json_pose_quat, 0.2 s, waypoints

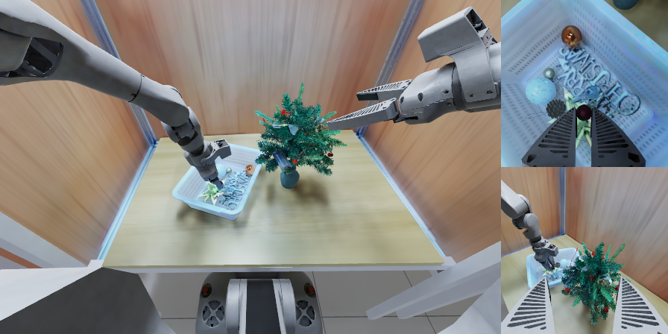R 291 -188 451, 63 52 -57, 71 -69 14, 119. L 409 158 62, 21 -14 -97, -86 -50 -11, 26. Base. Head 0 45. Camera -114 27 679, 71 0 -70, 0 -100 -1
{"right": {"position": [0.291, -0.188, 0.451], "rotation": [0.117, -0.805, -0.374, -0.446], "gripper": 0.119}, "left": {"position": [0.409, 0.158, 0.062], "rotation": [0.010, 0.856, -0.501, 0.126], "gripper": 0.026}, "base": [0.000, 0.000, 0.000], "head": [0.000, 0.777]}

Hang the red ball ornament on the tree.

{"left": {"position": [0.403, 0.164, 0.103], "rotation": [0.009, 0.856, -0.501, 0.125], "gripper": 0.018}}
